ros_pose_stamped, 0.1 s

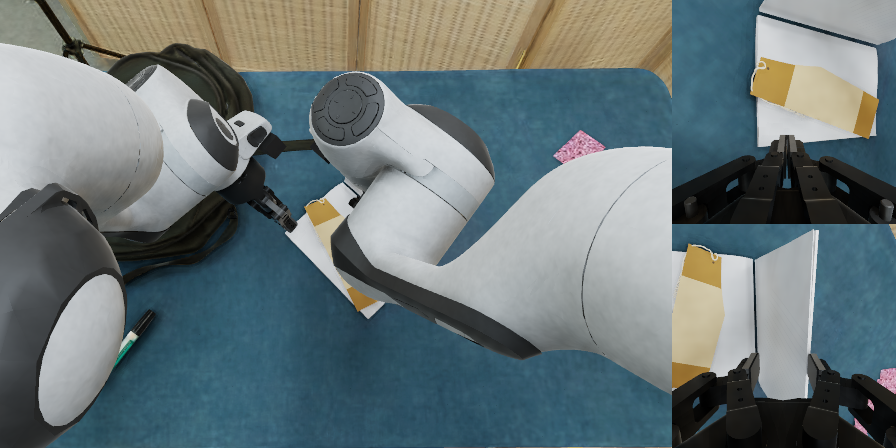R 480 -69 164, 27 -24 -93, 70 -62 36, 44. L 454 103 57, -17 -50 -85, -59 -64 50, 1. Camera 131 3 834, 39 2 -92, 6 -100 0
right_pose: {position: {x: 0.4798, y: -0.0689, z: 0.1638}, orientation: {x: 0.897, y: 0.403, z: 0.075, w: 0.165}}
right_gripper: {position: 0.0443}
left_pose: {position: {x: 0.4542, y: 0.1032, z: 0.0571}, orientation: {x: 0.905, y: -0.324, z: 0.006, w: 0.276}}
left_gripper: {position: 0.0013}

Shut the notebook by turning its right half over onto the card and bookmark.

right_pose: {position: {x: 0.4667, y: -0.0569, z: 0.1589}, orientation: {x: 0.882, y: 0.395, z: 0.108, w: 0.235}}
right_gripper: {position: 0.0442}
left_pose: {position: {x: 0.4362, y: 0.1483, z: 0.0882}, orientation: {x: 0.913, y: -0.315, z: -0.012, w: 0.259}}
left_gripper: {position: 0.0163}
